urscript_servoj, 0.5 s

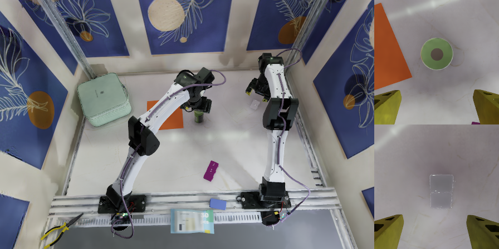R joints -5 144 142 -83 0 28, 500 -351 66, 7 0 -100, -54 -84 -4, 66. L joints -43 136 145 -83 -5 -26, 382 -34 150, 25 -11 -96, -27 -96 4, 76. Camera -161 -7 925, 51 2 -86, -2 -100 -4
servoj([-0.0875, 2.5121, 2.4736, -1.4465, -0.0075, 0.4868]) # right
rq_move(74) # right
servoj([-0.7584, 2.3796, 2.5222, -1.4520, -0.0929, -0.4624]) # left
rq_move(46) # left

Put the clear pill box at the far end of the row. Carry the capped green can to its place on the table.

servoj([-0.0872, 2.5228, 2.4622, -1.4446, -0.0072, 0.4932]) # right
rq_move(76) # right
servoj([-0.7543, 2.3930, 2.5374, -1.4280, -0.1038, -0.4556]) # left
rq_move(50) # left
